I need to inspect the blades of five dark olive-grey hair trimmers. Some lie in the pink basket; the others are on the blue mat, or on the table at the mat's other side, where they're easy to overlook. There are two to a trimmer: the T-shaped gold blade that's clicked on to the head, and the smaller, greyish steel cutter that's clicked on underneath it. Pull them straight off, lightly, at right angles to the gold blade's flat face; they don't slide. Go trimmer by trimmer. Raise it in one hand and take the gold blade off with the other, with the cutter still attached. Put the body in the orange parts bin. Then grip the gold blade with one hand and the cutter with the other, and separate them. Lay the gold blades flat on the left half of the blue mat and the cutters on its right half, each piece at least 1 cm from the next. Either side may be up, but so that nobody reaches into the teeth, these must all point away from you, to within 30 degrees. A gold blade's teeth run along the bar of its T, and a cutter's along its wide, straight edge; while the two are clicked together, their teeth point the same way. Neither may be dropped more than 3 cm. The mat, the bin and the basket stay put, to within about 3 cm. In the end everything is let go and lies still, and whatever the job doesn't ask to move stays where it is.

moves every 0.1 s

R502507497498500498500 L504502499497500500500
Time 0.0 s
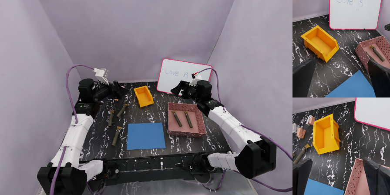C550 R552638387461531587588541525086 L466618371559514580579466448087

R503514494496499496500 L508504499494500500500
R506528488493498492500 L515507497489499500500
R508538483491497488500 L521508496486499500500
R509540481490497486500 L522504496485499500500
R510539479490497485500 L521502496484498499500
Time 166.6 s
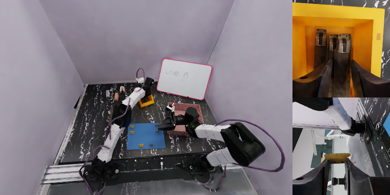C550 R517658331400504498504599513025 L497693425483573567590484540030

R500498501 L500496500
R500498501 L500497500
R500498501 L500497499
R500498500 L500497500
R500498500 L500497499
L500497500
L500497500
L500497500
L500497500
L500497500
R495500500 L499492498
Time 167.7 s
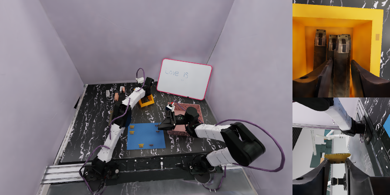C550 R517657331400504498503599514025 L497692425483572567590484540030

R490500500 L498487497501500501500
R482500499 L497474493503500501500
R475501500 L495464489505500502500
R479504502 L496460482504502499500
R486504505498503500490 L497461478503504497500
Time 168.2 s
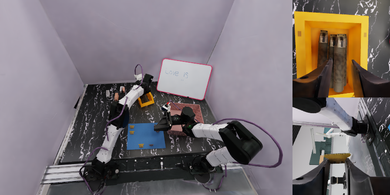C550 R511656329400503495502599516025 L496679423485569571590479539030

R494504506498504500490 L502470473500510491500
R497503506498503500490 L508479469498515486500
R498502504 L510491463495519482500
R498502502 L511497461495520480500
R498501502 L509502459496521478506
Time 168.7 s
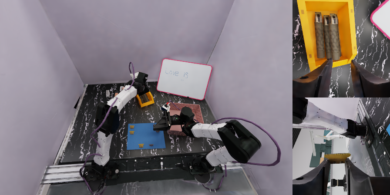C550 R510657330400504497503599515025 L496666409508570571589463526030

R498501502 L510504457496521478506
L512503456497522477505
L514500456498523476500
L514500454498523475500
L513500453497523475500
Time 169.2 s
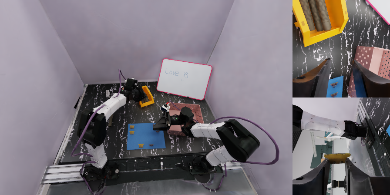C550 R510657331400503498503599514025 L497664392541565564580440510035

L513500452497523475500
L512500451497524475500
L512500450496524475500
L511499448496524475500
L510497447495524474500
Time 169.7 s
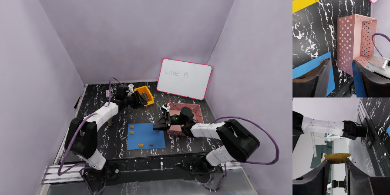C550 R510657331400503498503599514025 L498661375570550550561421495035

L509497445495524474500
L508496445495524474500
L507496445495524474500
L506496444495524474500
L505495445496524475500
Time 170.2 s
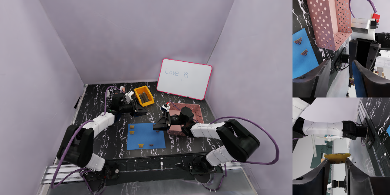C550 R510657331400503498503599514025 L500658357591528531533406487035

L504496458497519481500
L505496462498517483500
L507497466498516485500
L508503464497515486500
L506506472496513491500
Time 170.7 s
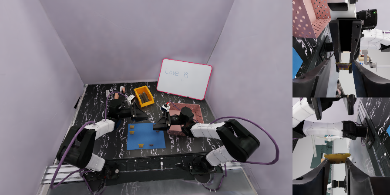C550 R510657331400503498503599514025 L502654346598508518511402482035

L509510476496511494500
L509513481495510497500
L510517481494509498500
L509521482493508499500
L507522484492507500500
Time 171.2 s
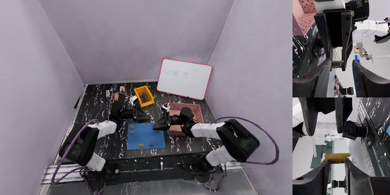C550 R510657331400503498503599514025 L505651342599501510503402479035

L507522486493506501500
L508521487493506502500
L509522487493506503500
L507523489492505503500
L504523492492504503500
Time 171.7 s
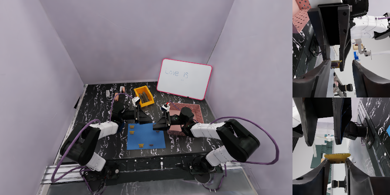C550 R510657331400503498503599514025 L508651339600500506501402479035

L502523495492503503500
L502523495493502503500
L502523495493502503500
L502522495493502503500
L501521495494502503500
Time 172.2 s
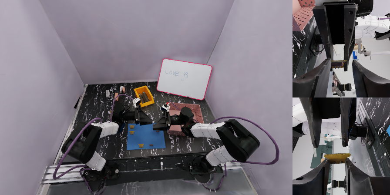C550 R510657331400503498503599514025 L508654339600501506502402483035

L501513496496502502500
L500505497
L500501498
hold
hold
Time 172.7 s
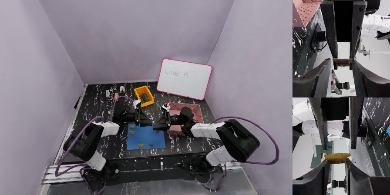C550 R510657331400503498503599514025 L508656338600502504503401485035

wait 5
L501500500
L501500499
L503500497
R500500500 L504500496500501500500
L505499494
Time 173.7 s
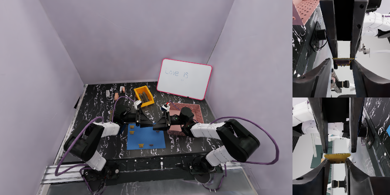C550 R510657331400503498503599514025 L509657336600503502503401486035

L505499494500501500500
L504499497
L503498498500500500500
L504498497
L504498497500501500500
